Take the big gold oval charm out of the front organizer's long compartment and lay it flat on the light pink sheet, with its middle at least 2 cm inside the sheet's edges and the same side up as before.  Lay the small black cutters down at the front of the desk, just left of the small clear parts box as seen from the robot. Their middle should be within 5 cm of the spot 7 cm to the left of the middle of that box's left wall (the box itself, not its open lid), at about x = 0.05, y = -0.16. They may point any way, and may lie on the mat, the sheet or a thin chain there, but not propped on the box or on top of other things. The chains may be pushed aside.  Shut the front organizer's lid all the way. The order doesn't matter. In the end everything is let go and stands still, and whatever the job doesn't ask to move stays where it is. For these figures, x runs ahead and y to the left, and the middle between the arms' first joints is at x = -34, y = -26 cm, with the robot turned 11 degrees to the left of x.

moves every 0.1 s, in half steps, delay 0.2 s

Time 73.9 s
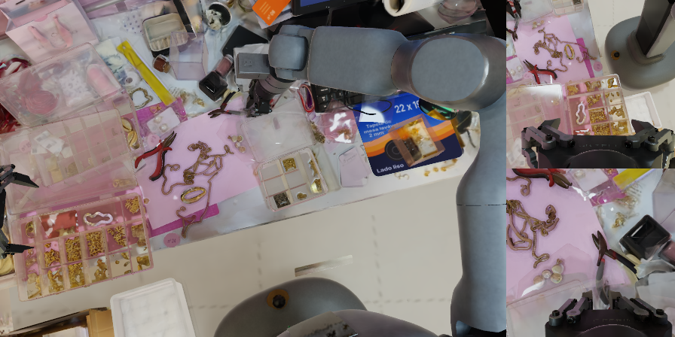C575 R490771358471596497493501600022e565638320 L402703283530595500504498400102e402611198

R499508502
R499510502
R500500500
R500500500
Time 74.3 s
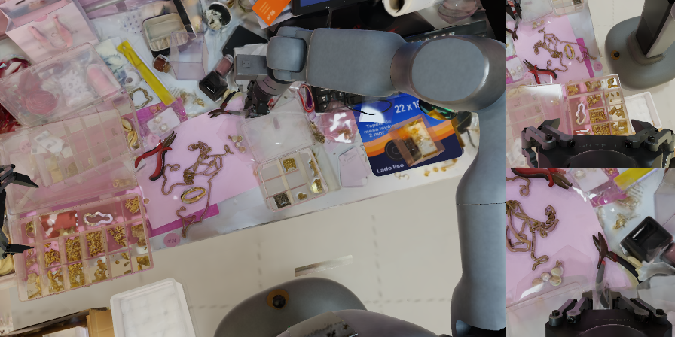C575 R489772358471596497493501600022e566640320 L402703283530595500504498400102e402611198

hold
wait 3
R500500500500500500478
R500500500500500500478
R500500500500500500486
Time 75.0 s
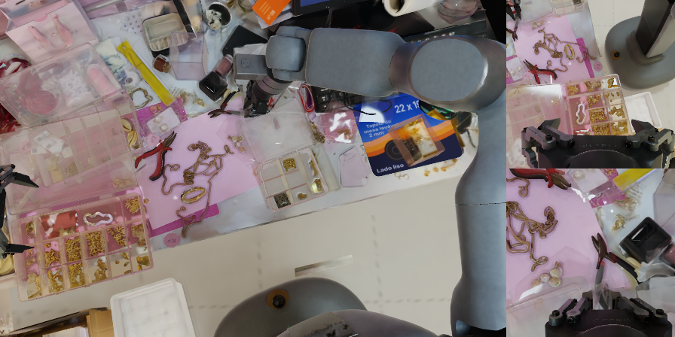C575 R489772358471596497493501600018e566640320 L402703283530595500504498400102e402611198

R500500500500500500487
R500500500500500500487
hold
hold
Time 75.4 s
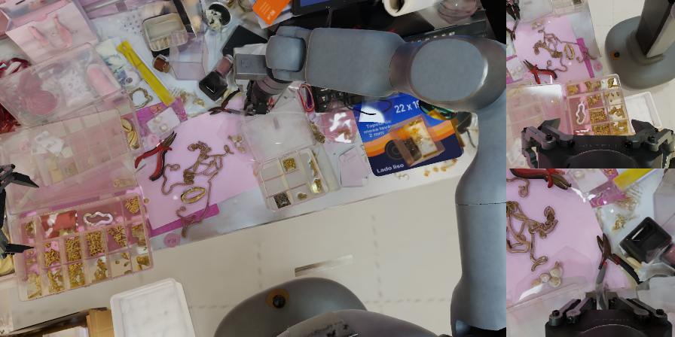C575 R489772358471596497493501600014e566639320 L402703283530595500504498400102e402611198

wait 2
R502476501
R501452503
R500430500
R501426492
R499448452
R500472418
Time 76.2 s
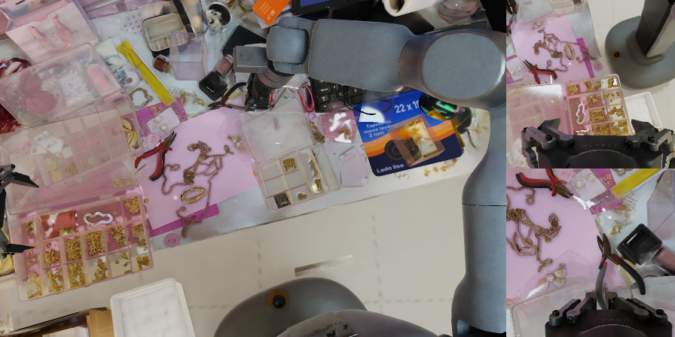C575 R489763358472596497493501600014e568633319 L402703283530595500504498400102e402611198

R502492385
R500494375e511456483
R500496373e500456483
R504500375
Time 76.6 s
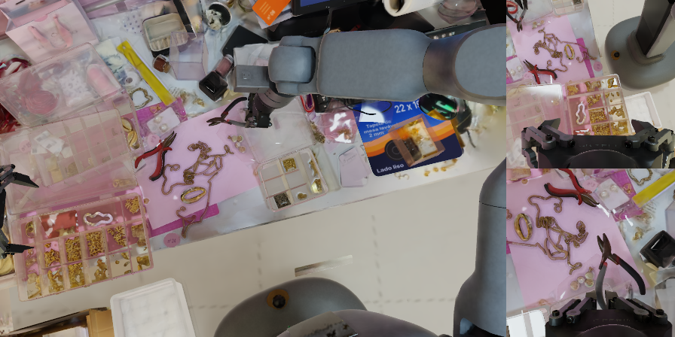C575 R489758343471596498494500600014e573625316 L402703283530595500504498400102e402611198

R507502374
R503498372
R502502385e481478488
R501508393e471484491
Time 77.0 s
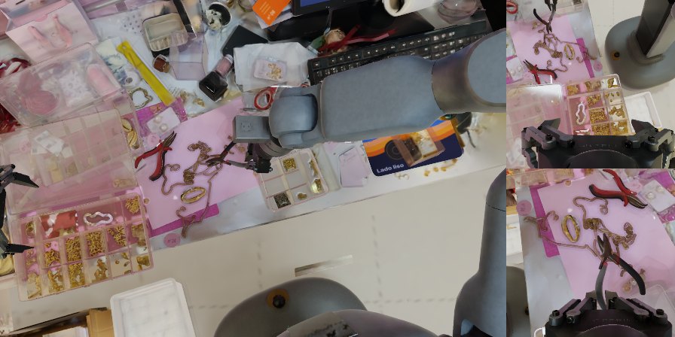C575 R490758319471596498494500600014e573620314 L402703283530595500504498400102e402611198

R504532429
R502552456
R501554481
R502548494
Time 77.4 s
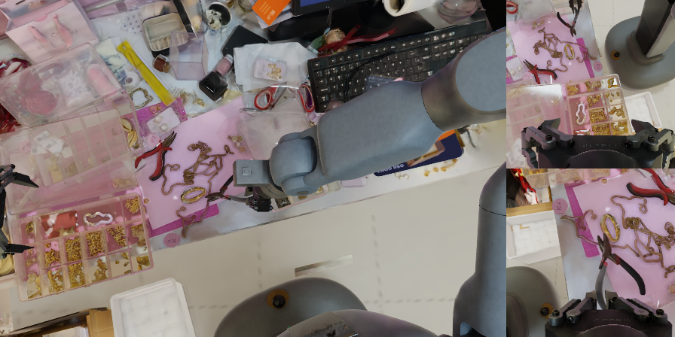C575 R490762302471596497493501600014e569619313 L402703283530595500504498400102e402611198

R500526504
R501508503e509514506
R499498504e511508504
R497498503
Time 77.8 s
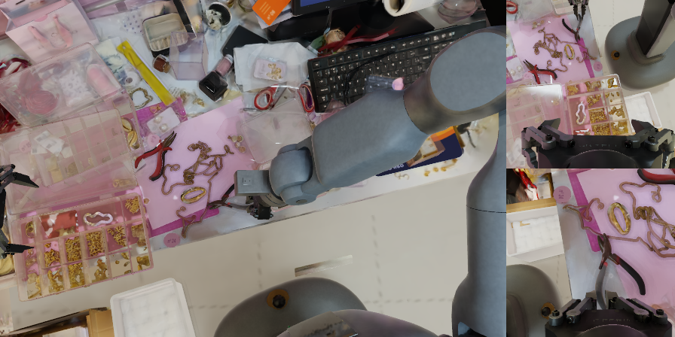C575 R490770300472596497493501600013e566626316 L402703283530595500504498400102e402611198

R497498503
R497498501
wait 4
R500504500
R502508501
R502510501
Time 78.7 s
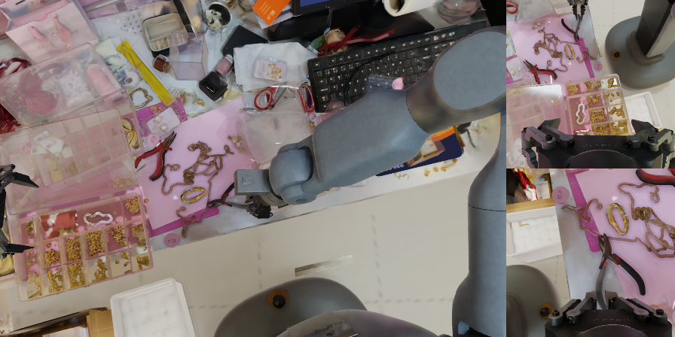C575 R490770300471596497493501600013e567627316 L402703283530595500504498400102e402611198

R504510501
R506510502e510514506
R506510502e510516506
R502508501
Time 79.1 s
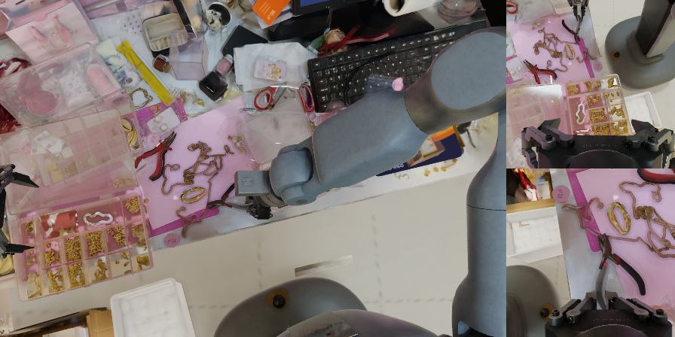C575 R490771300471596497493501600013e567628317 L402703283530595500504498400102e402611198

R504510500
R500500500
R500500500
hold
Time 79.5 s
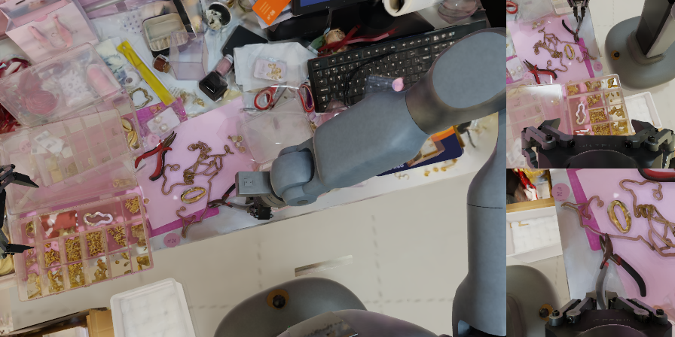C575 R490772300470595497493501600013e568630318 L402703283530595500504498400102e402611198

hold
hold
R500500500500500500517
R500500500500500500517
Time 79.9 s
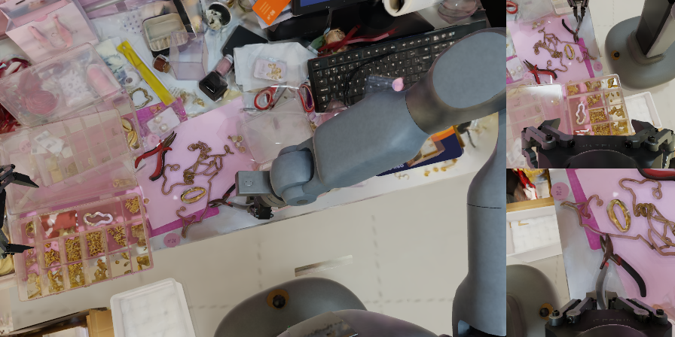C575 R490772300471596497493501600013e568630318 L402703283530595500504498400102e402611198

R500500500500500500515
R500500500500500500505
hold
hold
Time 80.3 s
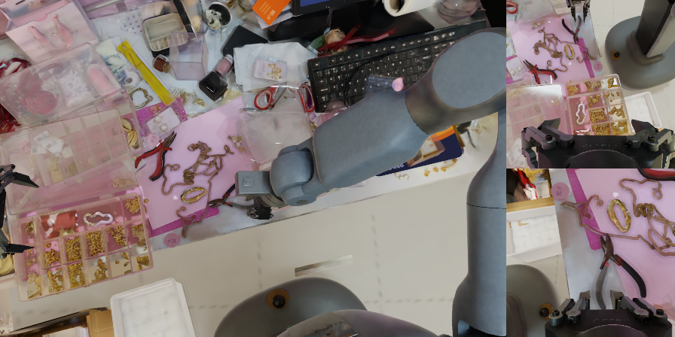C575 R490772300471596497493501600029e568629317 L402703283530595500504498400102e402611198

hold
R506478500
R514454501
R502440512497504507500
R487440521492508514500
R458454541485516522505
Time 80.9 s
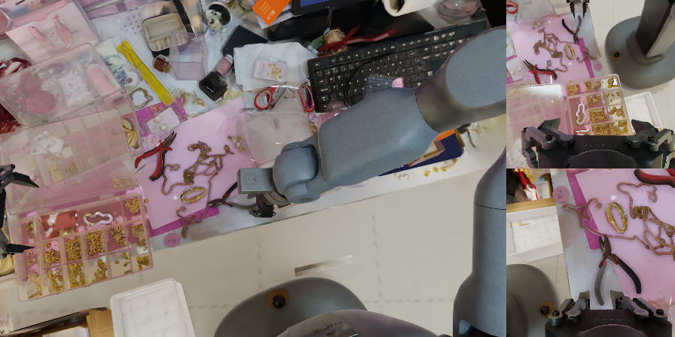C575 R491766301470595497493501600029e571626316 L402703283530595500504498400102e402611198

R432466557480524529505e536522506
R423472571477528532507e530538512
R425474571477526532500
R426474574479526532506
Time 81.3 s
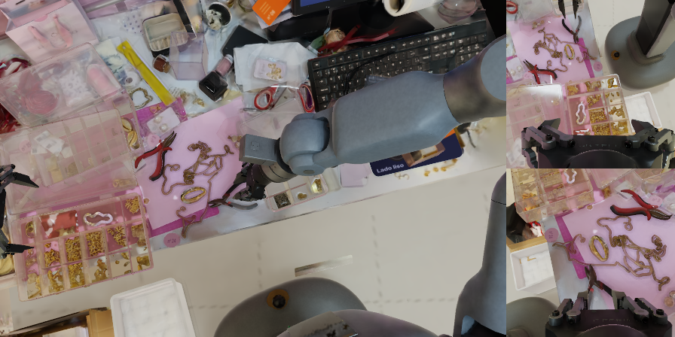C575 R483758307456590491503511599033e579625316 L402703283530595500504498400102e402611198

R425474571479526532500
R425476569477526532506
R427476570477526532500
R426476572479526532506
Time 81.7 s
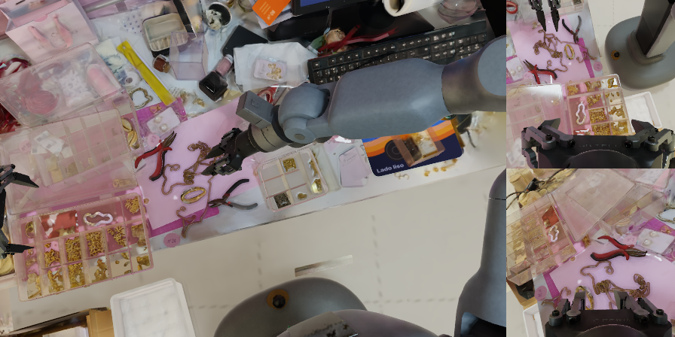C575 R464751321432572486516533593041e583637319 L402703283530595500504498400102e402611198

R426476572479526532500
R426478568477526530505
R428478564477526530500
R429488549484520524500
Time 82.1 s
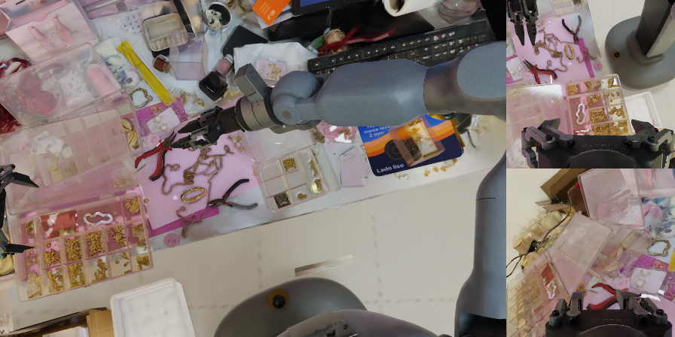C575 R448745334415552490523553582047e582651321 L402703283530595500504498400102e402611198

R431502537489514517500
R440510517494506509500
R456518508
R477510504e470502499
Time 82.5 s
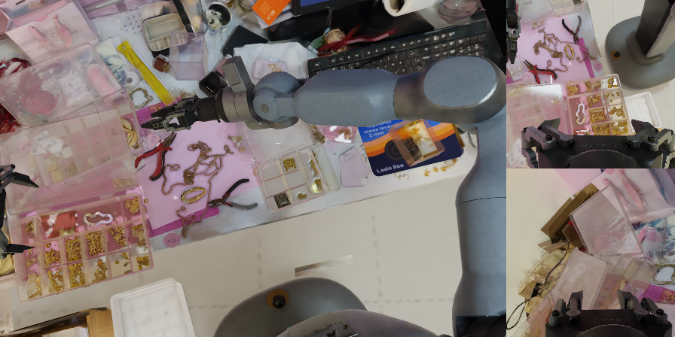C575 R433743343407537496523565572049e574662322 L402703283530595500504498400102e402611198

R494504504e485494500
R503502503
hold
hold
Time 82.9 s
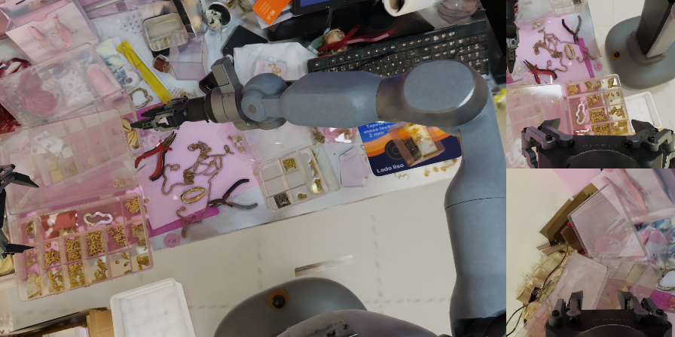C575 R429745343407537497523565572049e569664322 L402703283530595500504498400102e402611198

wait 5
R480510501
R459520501
R445526498
R441526503
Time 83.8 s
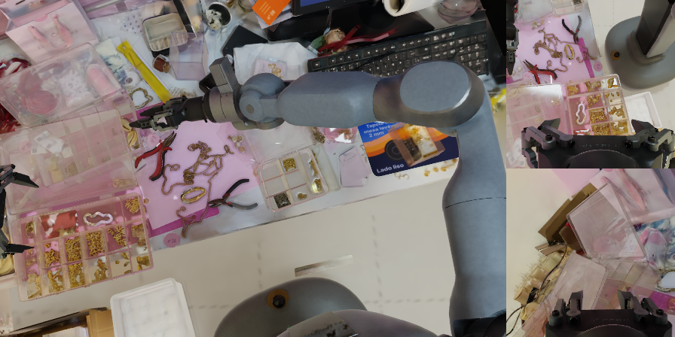C575 R427746343407537497523565572049e566665321 L402703283530595500504498400102e402611198

R447524505
R453522505
R477492499504498501500
R495464490508496501500
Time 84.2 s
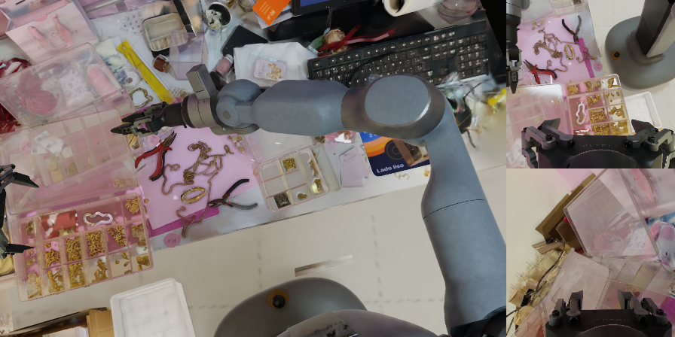C575 R415752342407537496523565572049e556670319 L402703283530595500504498400102e402611198

R505446483514490501500
R507444471519486501500
R513442456525482501493
R516438444530478501493
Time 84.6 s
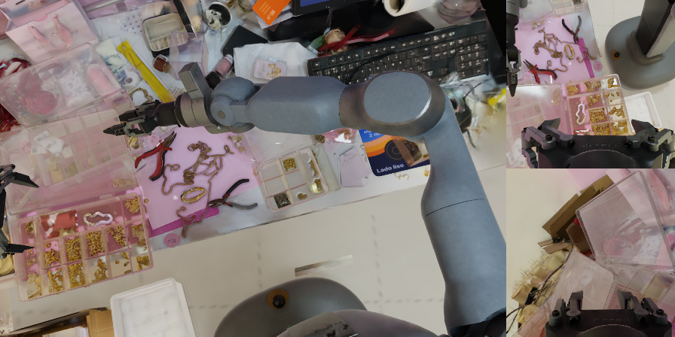C575 R414745340407537495519559578049e555666320 L402703283530595500504498400102e402611198

R519444430532474500490
R520450422536472501494
R521464418538472502495
R522474416538474502500e520460499
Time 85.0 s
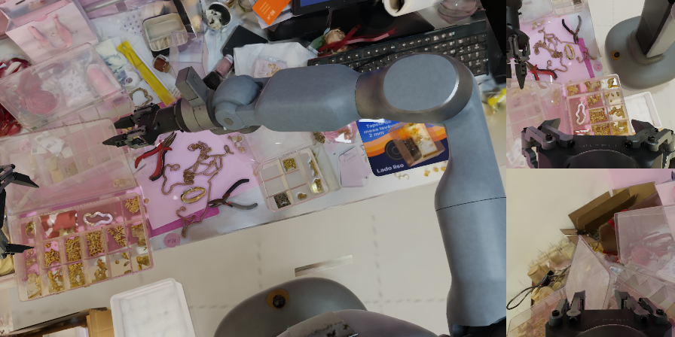C575 R417734331408538489507542590042e559654321 L402703283530595500504498400102e402611198

R522486416537474504500e516472498
R520488417536472506500
R519502419536472506500
R516512420538472508500
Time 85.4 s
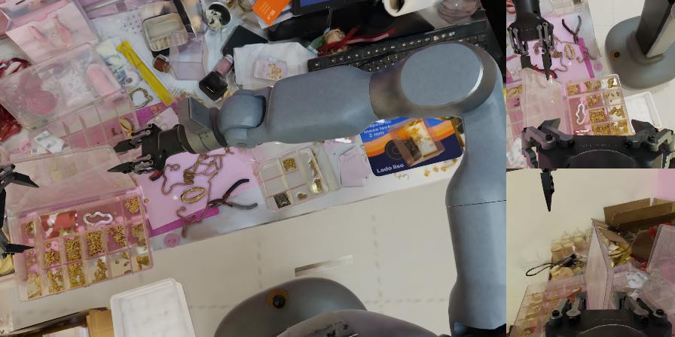C575 R421728315410540483488514598037e562645320 L402703283530595500504498400102e402611198

R516524422538474508500e492502499
R513530428538474508500e493512502
R512534432537476510500
R510542437537476510500
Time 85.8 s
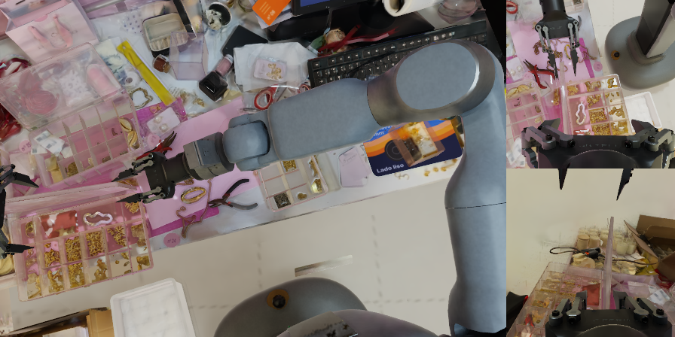C575 R424730300412541477469484594037e559640319 L402703283530595500504498400102e402611198

R511552440536476512504e482536502
R509554450535476514500e493554506
R507558460530482512506
R503556471530484512500
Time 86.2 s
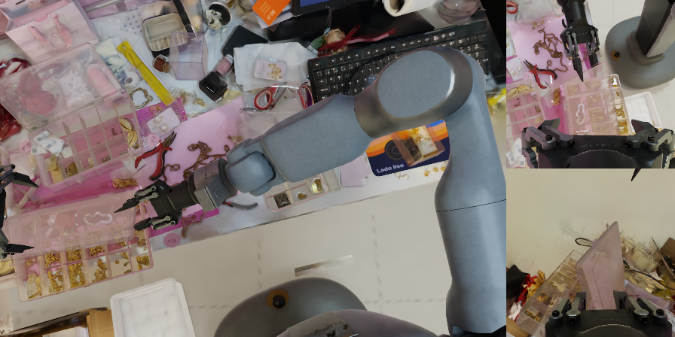C575 R426738287413540473455455577038e555644319 L402703283530595500504498400102e402611198

R503556475524486510505e501562503
R503552486519490507500e515570506
R500542496514496508500
R496534499512496507500
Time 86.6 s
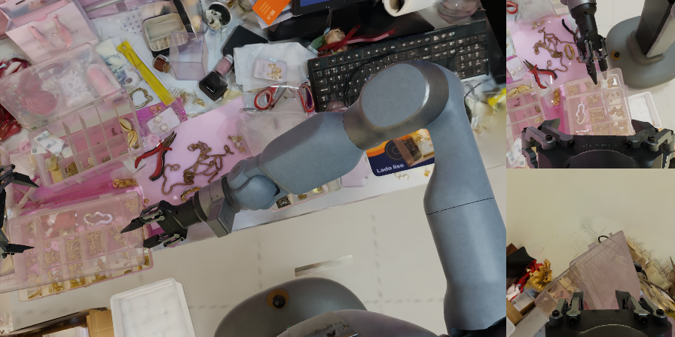C575 R428750279413539469450436559044e552654319 L402703283530595500504498400102e402611198

R513520501506498502500e520528504
R527504508e542518508
R533492513
R534492507
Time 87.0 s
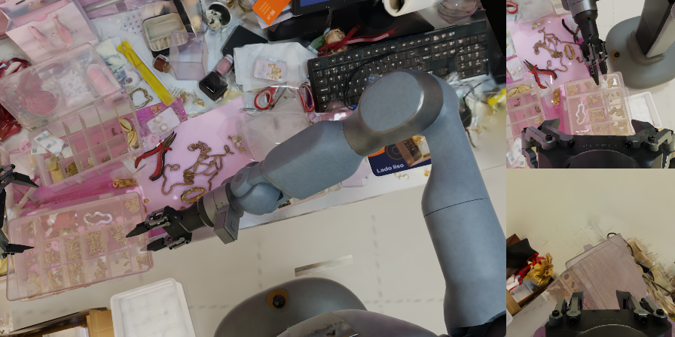C575 R430757278413539469451430551046e555662320 L402703283530595500504498400102e402611198

R537486510499500502506
R538480513500500500506
R542456523500500500524
R547434527500500500521e569450504
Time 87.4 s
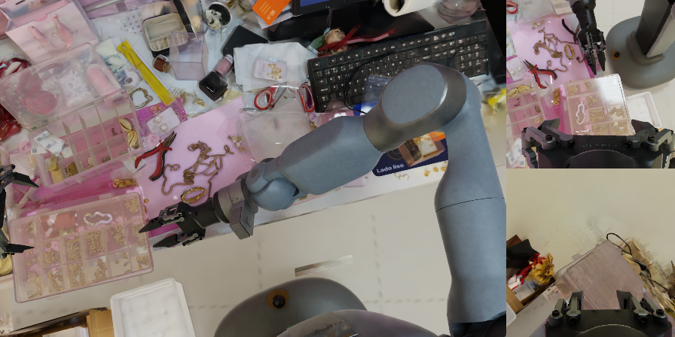C575 R437755280413538469451430552049e563660321 L402703283530595500504498400102e402611198

R553424536502500501535e580442499
R551418533501500503524
R539434526500500500525
R531456519500500500514
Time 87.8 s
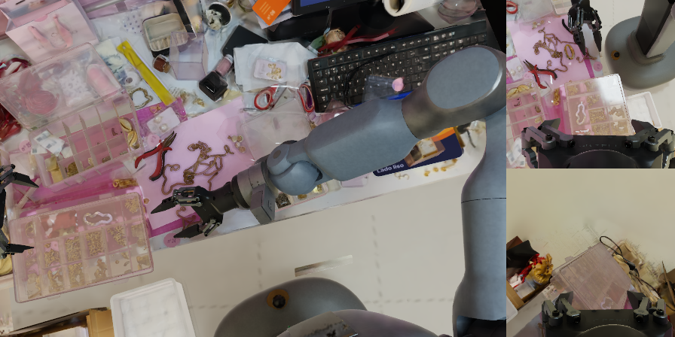C575 R447742286413538469451430552083e576651322 L402703283530595500504498400102e402611198

R515478506500500500508
R507496505
hold
hold
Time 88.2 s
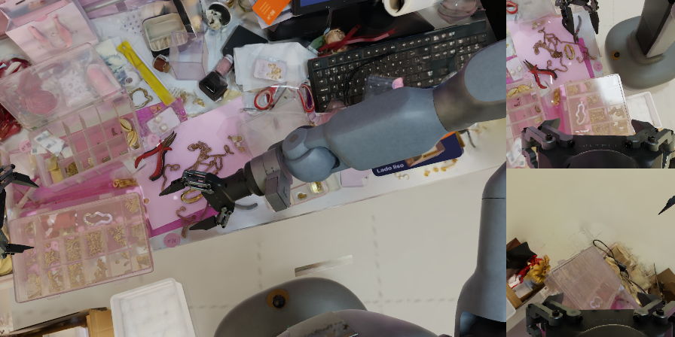C575 R452734290413538470451430552103e583644320 L402703283530595500504498400102e402611198

hold
hold
hold
hold
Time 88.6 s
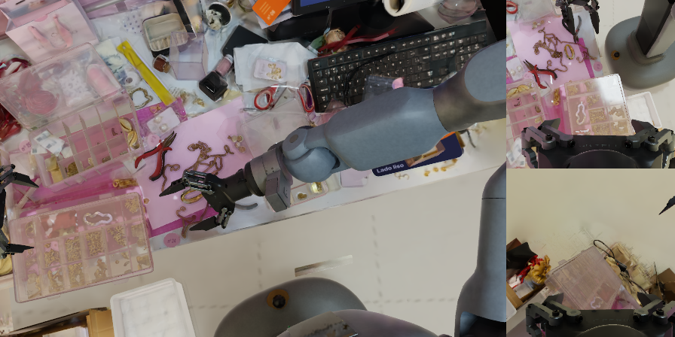C575 R452734289413538469451430552103e583644320 L402703283530595500504498400102e402611198

hold
hold
hold
hold
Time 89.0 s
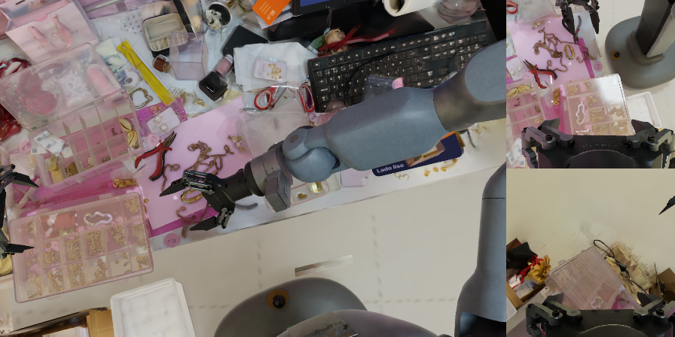C575 R452734289413538469451430552103e583644320 L402703283530595500504498400102e402611198

hold
hold
hold
hold
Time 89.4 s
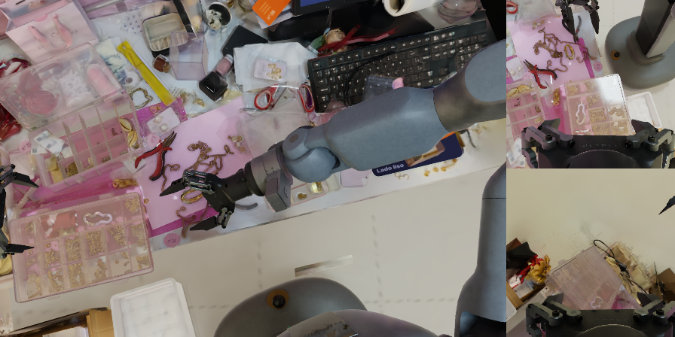C575 R452734290413538470451430552103e584644320 L402703283530595500504498400102e402611198

done
